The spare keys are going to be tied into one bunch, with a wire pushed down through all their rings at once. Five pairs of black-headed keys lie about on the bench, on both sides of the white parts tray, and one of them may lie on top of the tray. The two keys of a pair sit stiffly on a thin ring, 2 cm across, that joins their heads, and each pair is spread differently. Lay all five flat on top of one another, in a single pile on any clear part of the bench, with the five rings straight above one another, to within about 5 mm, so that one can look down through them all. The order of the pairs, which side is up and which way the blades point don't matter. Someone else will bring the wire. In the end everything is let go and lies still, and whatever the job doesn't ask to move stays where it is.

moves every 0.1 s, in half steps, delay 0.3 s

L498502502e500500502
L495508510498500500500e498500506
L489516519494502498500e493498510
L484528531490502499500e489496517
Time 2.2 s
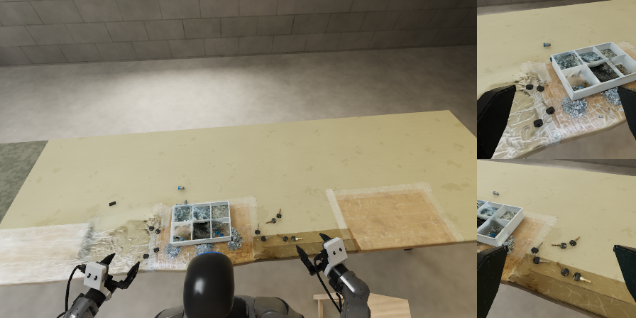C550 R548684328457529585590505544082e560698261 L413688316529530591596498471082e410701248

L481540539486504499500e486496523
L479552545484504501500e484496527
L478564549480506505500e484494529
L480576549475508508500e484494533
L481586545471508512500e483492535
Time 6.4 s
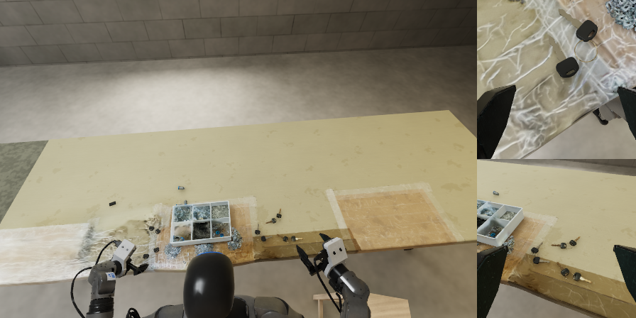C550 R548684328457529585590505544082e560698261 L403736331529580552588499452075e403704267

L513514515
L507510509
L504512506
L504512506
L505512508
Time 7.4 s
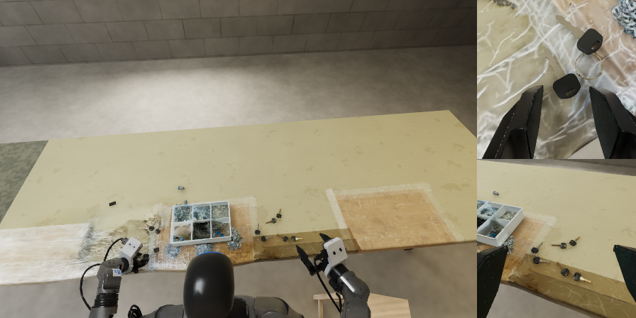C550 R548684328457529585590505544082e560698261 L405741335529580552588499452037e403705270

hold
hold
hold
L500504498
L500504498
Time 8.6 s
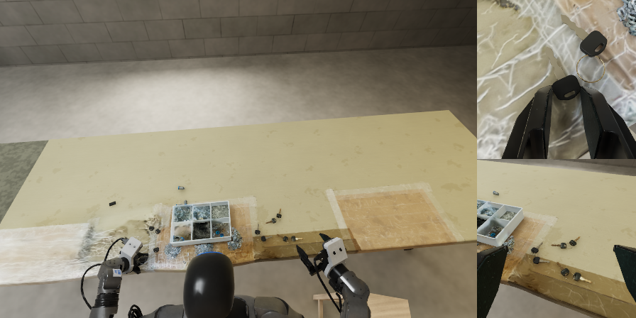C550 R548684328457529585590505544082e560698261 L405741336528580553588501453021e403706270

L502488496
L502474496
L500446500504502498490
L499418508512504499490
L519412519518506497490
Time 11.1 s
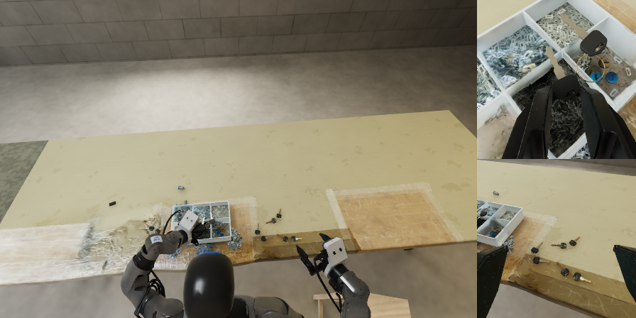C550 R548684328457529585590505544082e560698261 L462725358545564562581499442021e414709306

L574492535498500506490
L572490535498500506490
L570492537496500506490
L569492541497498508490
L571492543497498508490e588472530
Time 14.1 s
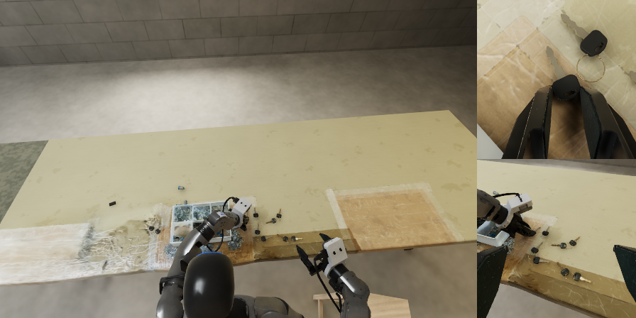C550 R548685328457529585590505544082e560698261 L502741374541580545577497436021e455702325

L496504498502502504514
L498504498502502504509
L498504498502502504507
L492506503502500506500
L492506501502500506500
L492506501502500506500
L494494502
L492488501502500506500
L496478496504512504506
L503466492508524501506
L513468485510538497500
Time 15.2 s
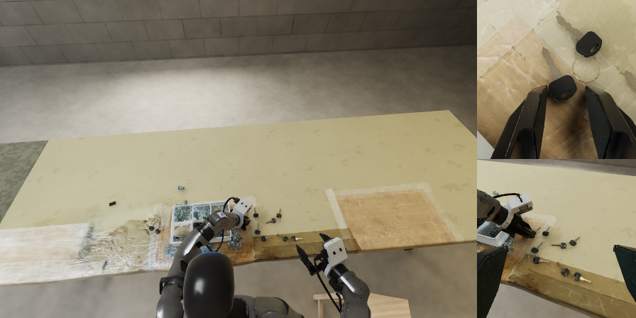C550 R548685328457529585590505544082e560698261 L503741373541579544576497435030e454702325

L523468482515544493500
L528472478517548491500
L528474476517550489500
L530478474515550489500
L528482474515550489500
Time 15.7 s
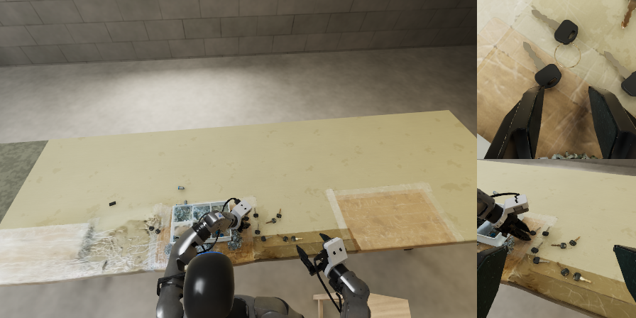C550 R548685328457529585590505544082e560698261 L503739369551579534561495421035e450701326

L528482476513548489500
L526482476513548489500
L526482476511548489500
L524482480511546489500
L517482489511532491500
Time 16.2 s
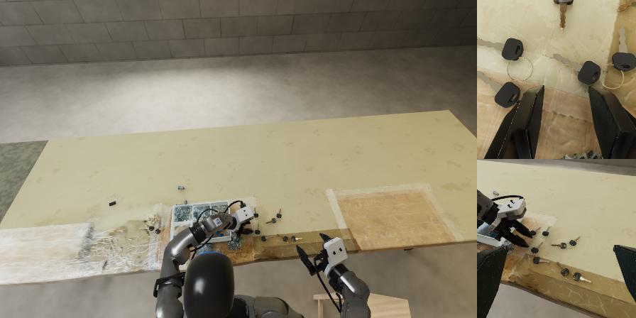C550 R548685328457529585590505544082e560698261 L508738362567572517529495404035e446700326

L517482491509528491500
L515482491509526493500
L515484491509526493500
L513486491509522493500
L515486491507522492500
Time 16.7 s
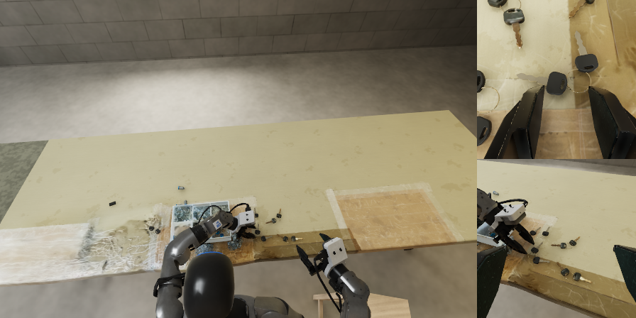C550 R548685328457529585590505544082e560698261 L512738356574567498502495400035e447701326

L513486491506522494500
L513484493506522494500
L508484501506514496500
L506484504508508497500
L504484506508502499500
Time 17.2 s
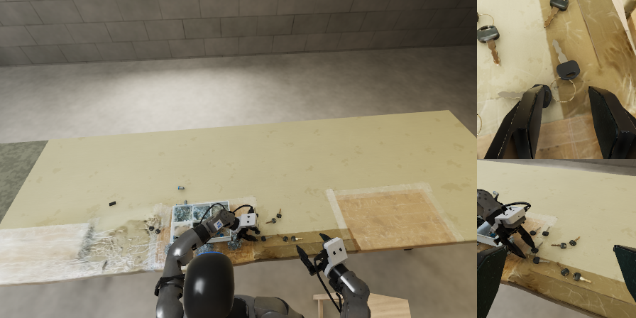C550 R548685328457529585590505544082e560698261 L514738353576564486486495401035e449702326

L506484506508502499500
L504486506508502499500
L503486508508500499500
L504486504506502498500
L504490504
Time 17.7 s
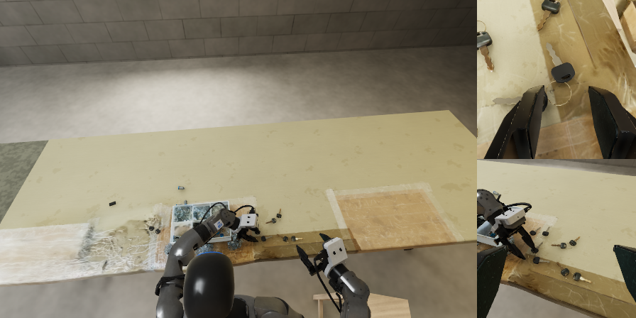C550 R548685328457529585590505544082e560698261 L514738352576563483482496402035e450702325

L502494504
hold
hold
hold
hold
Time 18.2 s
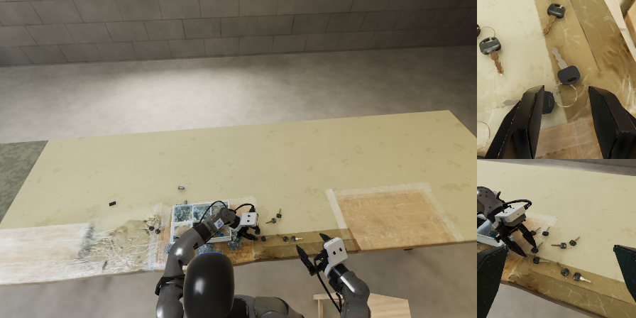C550 R548685328457529585590505544082e560698261 L514736353576563485481499402035e451701326

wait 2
L510504495
L521508491
L519508493
L514512497
L510516499
L510518497
L508520497
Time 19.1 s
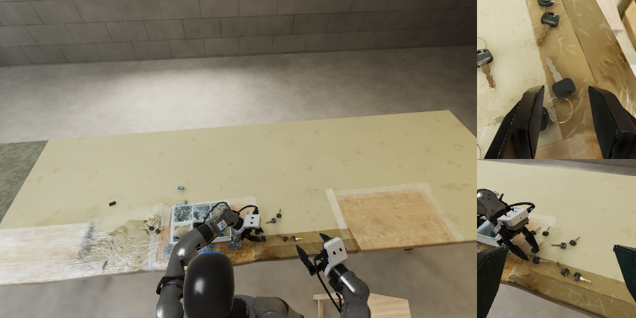C550 R548685328457529585590505544082e560698261 L518737352576563484480499402035e453702325

L506518498
L502520498
L498522500
L498520500
L498514500
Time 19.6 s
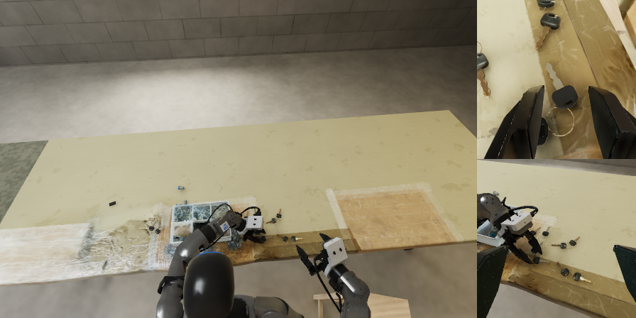C550 R548685328457529585590505544082e560698261 L520739351576563484480499402035e455703325

L498510500
L498510498
L498510500
L498510498
L498506498
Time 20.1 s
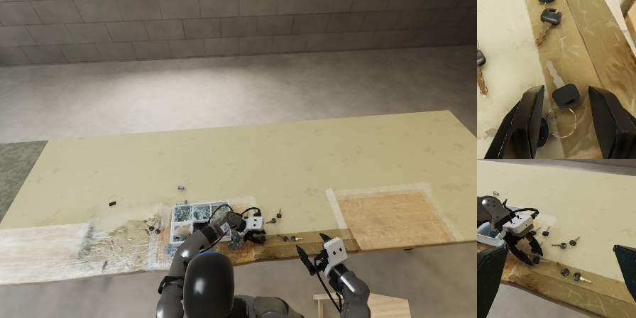C550 R548685328457529585590505544082e560698261 L520740351576563484480499402035e455704325

L498504500
hold
hold
hold
hold
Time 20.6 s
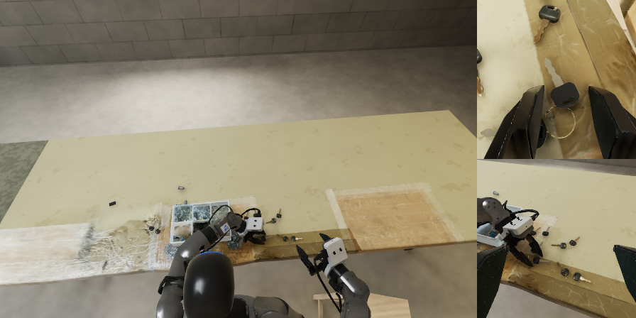C550 R548685328457529585590505544082e560698261 L520741351576563484480499402035e455704325

hold
L498502500500500500465
L498502500500500500465
L500502498500500502479
L500502498500500502480
L500502498500500502480
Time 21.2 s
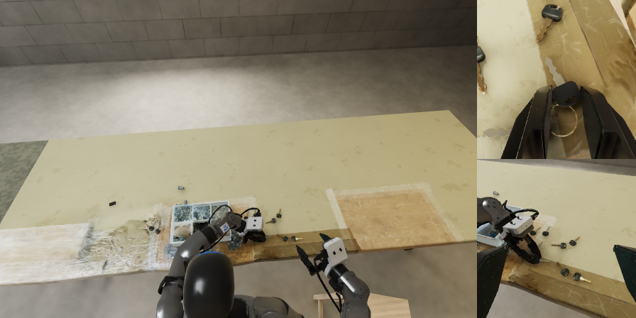C550 R548685328457529585590505544082e560698261 L520741352576563485481499402022e455704325

L500502498500500500480
L500488498
L500474498498498500490
L498472504498482500490
L499468512500466498490
L503470516502456496490
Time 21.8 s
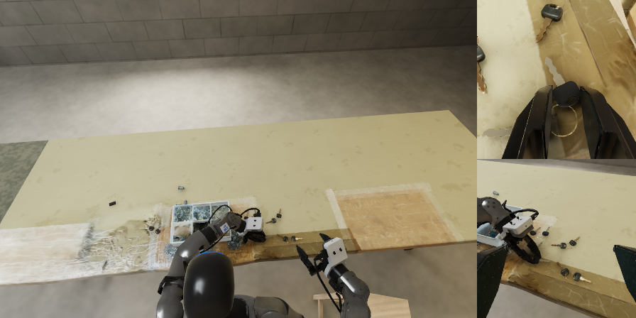C550 R548685328457529585590505544082e560698261 L520741351576564485481499402021e454704325

L505478514500454496490
L503482518500454494490
L501482520500452494490
L498480522502452494490
L498480524502452494490
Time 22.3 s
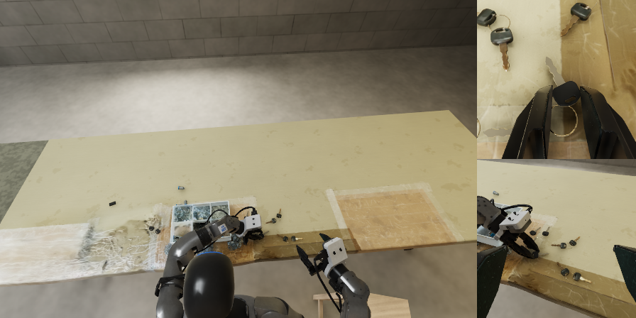C550 R548685328457529585590505544082e560698261 L518739355575565506509499400021e449703325

L496478524502452494490
L498480524502452494490
L498478522502454494490e525532492
L498480524502452494490e529534488
L496478528504452496490
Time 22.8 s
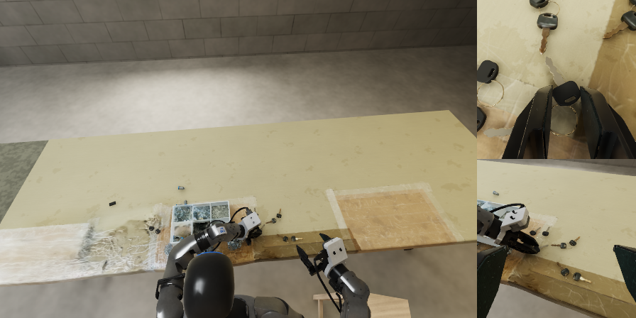C550 R548685328457529585590505544082e560698261 L516739360568565533544500410021e448708324

L492478529504450496490
L495482520502468496490
L495486516500470494490
L495486520502468494490
L499488516502468494490
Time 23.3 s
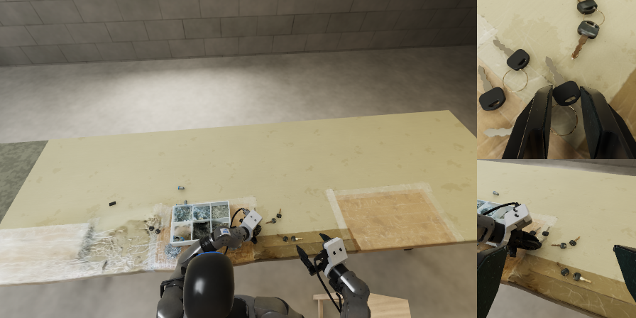C550 R548685328457529585590505544082e560698261 L515738364552565555572501430021e454714322

L497488518502468496490
L495488518502464496490
L497488514500470496490
L499490508500482494490
L500490506502492496490
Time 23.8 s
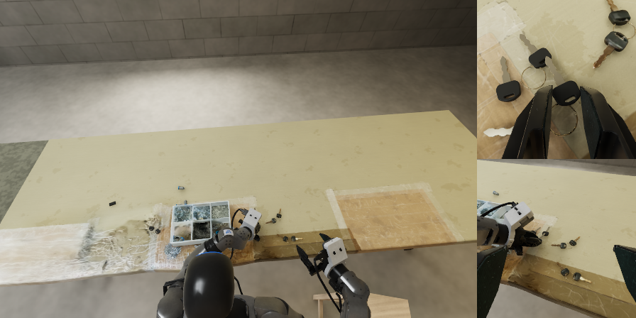C550 R548685328457529585590505544082e560698261 L513738367539565566585502448021e458716320

L506490502
L506488500
L508490499
L506490498
L504492500
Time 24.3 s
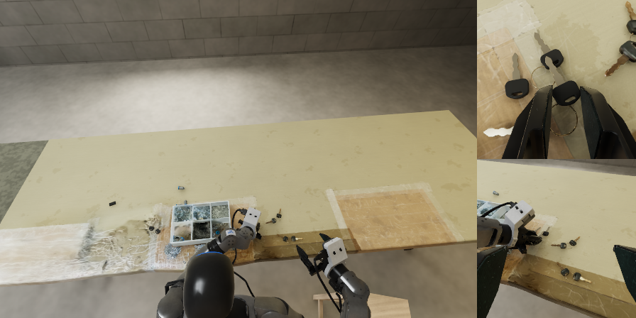C550 R548685328457529585590505544082e560698261 L512738369532565569590501457021e461717320

L504494500
L502496502
hold
hold
hold
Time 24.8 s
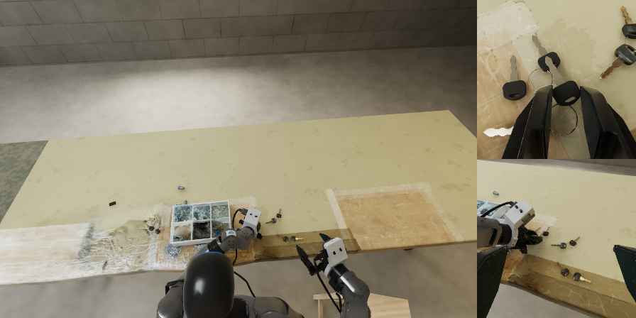C550 R548685328457529585590505544082e560698261 L513737369533564570591500457021e461716320

hold
L499500516
L498500532
L494502532
L490508529
L492510527
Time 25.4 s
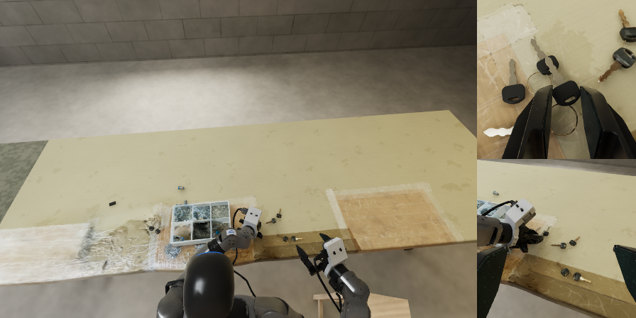C550 R548685328457529585590505544082e560698261 L514736370534564569590499457021e461715320

L490508531
L490508527
L492508522
L493506518
L493508514
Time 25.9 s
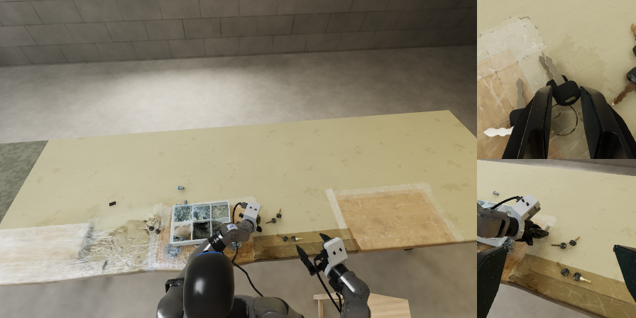C550 R548685328457529585590505544082e560698261 L513737376534564569590499457021e462711321

L495512510
L497514508
L498510506
L498506504
L498504502
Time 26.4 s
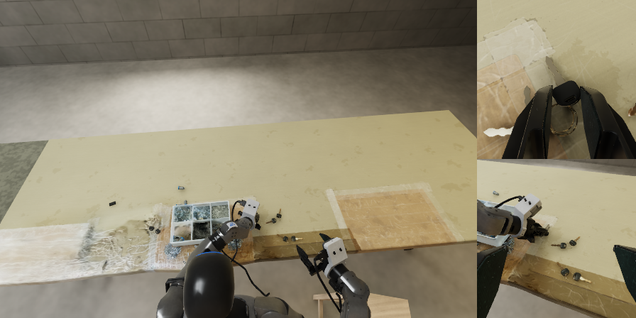C550 R548685328457529585590505544082e560698261 L512739379533564569590499457021e462710322

L498504502
L498502502
L496502502
hold
hold
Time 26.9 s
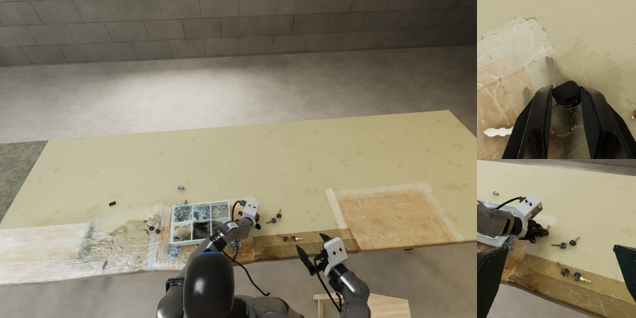C550 R548685328457529585590505544082e560698261 L512739379533564569591499458021e463710322

L500500500500502500514
L498500500500500500509
L498500500500500500507
hold
L498504500
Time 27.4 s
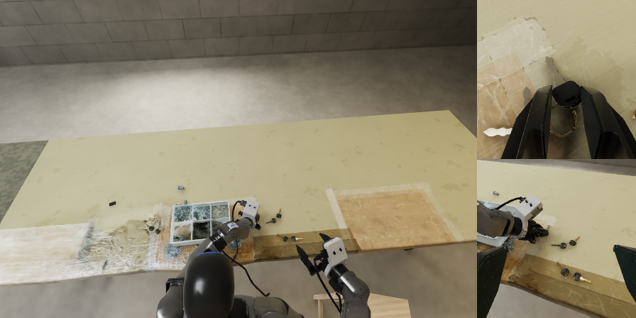C550 R548685328457529585590505544082e560698261 L512740379533564569590500457026e463710322

L498504500
L498486500
L500468500
L496440500500502500537
L496424498498504498537
L471434492498506498524
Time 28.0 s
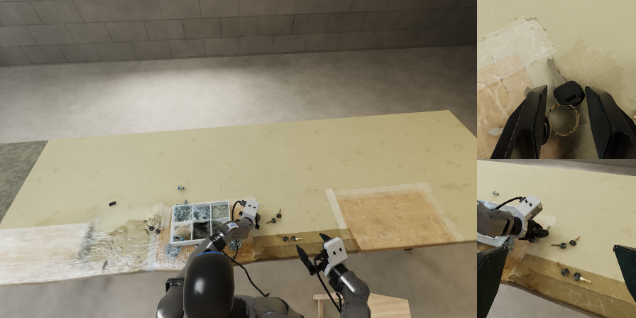C550 R548685328457529585590505544082e560698261 L512739379532564570590501457030e462710322

L451450484498508498505
L433468481498508496500
L433480477498510496500
L431488477498508496500
L431488477500508496500
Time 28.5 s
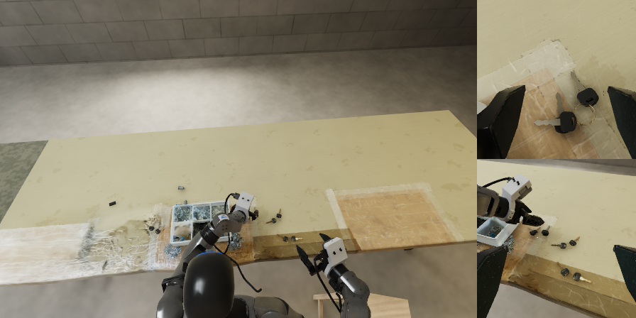C550 R548685328457529585590505544082e560698261 L504727379533564570590502456066e456706324

L429488477500510496500
L427488479500510496500
L429490479500510496500
L431492479500508496500
L429492481500508496500
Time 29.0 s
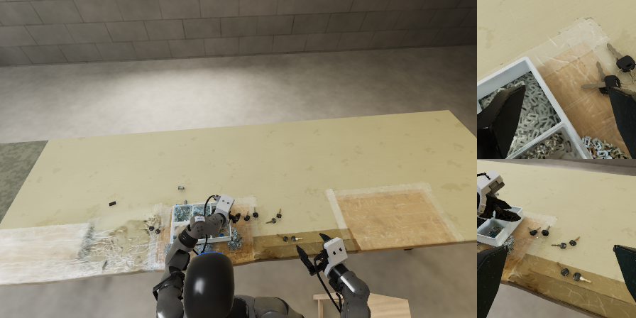C550 R548685328457529585590505544082e560698261 L486726376535564568588502453066e441711323

L427492481498508494500
L425492483500508494500
L423492484500506496500
L423490486502506496500
L423490486502506496500e435474449
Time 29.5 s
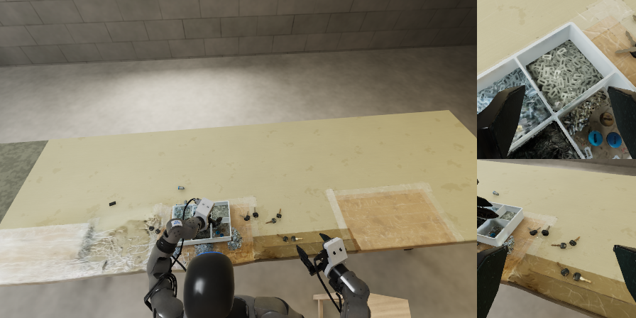C550 R548685328457529585590505544082e560698261 L469726371539565565586500448066e427711317

L421490486502506496500e440470446
L423492488502506496500
L427496487500506496500
L420492490502504498500
L419492490502504496500
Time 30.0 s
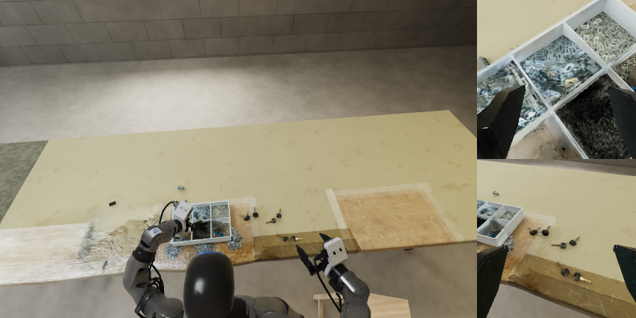C550 R548685328457529585590505544082e560698261 L451725368542565564584500445066e413707306

L417492490504504496500
L415492490504504496500
L414490492504504498500
L412492492504504498500
L411496490
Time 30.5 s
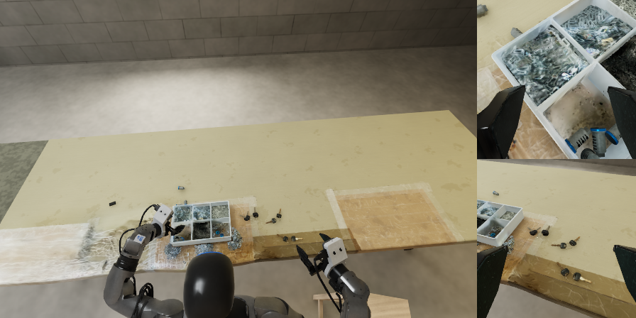C550 R548685328457529585590505544082e560698261 L434726364545565561581498442066e406701296

L409500487504502500500
L413504488504502500500
L434504491
L450514492502500500500
L464524493
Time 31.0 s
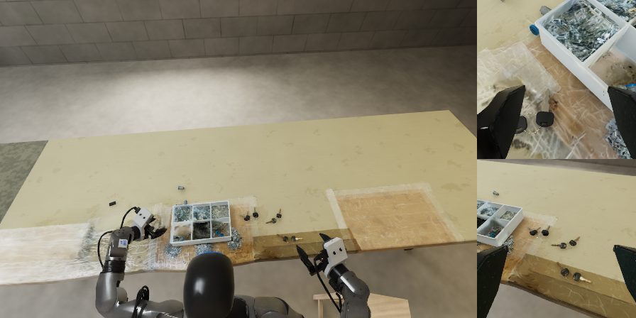C550 R548685328457529585590505544082e560698261 L417726361549564560578498438066e404699291

L466528496500500500500
L468524496
L476514496
L482510497
L486512497502500500500
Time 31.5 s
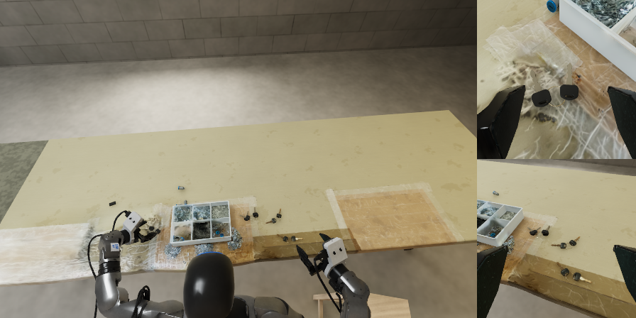C550 R548685328457529585590505544082e560698261 L409731360550564559577499437066e404700291

L488516497
L486514497
L486514497
L486512497
L488508497
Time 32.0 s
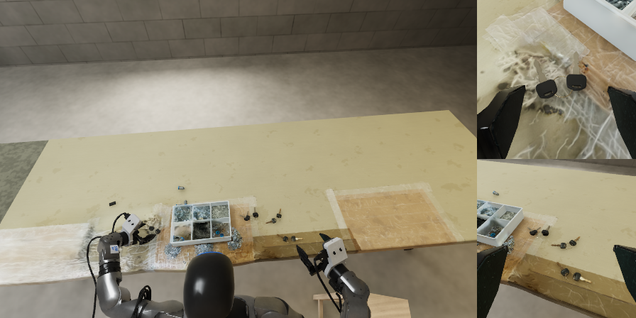C550 R548685328457529585590505544082e560698261 L407734359550564559576500436066e405702292

L490502497
L492500497
L494498498
L494498498
L494498498
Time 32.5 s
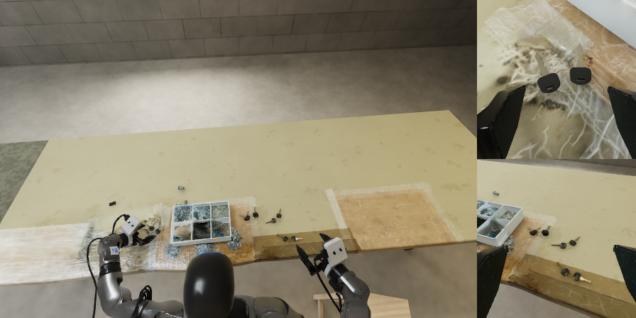C550 R548685328457529585590505544082e560698261 L406736359550564559576500435066e405703292

L492496499
L494494500
L496496500
L500496502
hold
hold
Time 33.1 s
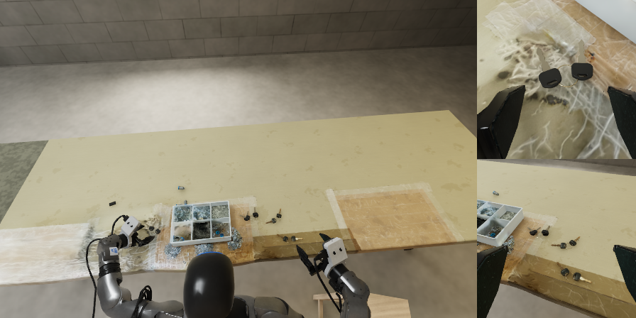C550 R548685328457529585590505544082e560698261 L405737359549564559577499436066e405703292

hold
R498506506502502500460
R497514514502504500460
R490532529506510502466
R485548545508514503485
R480560553508516503495
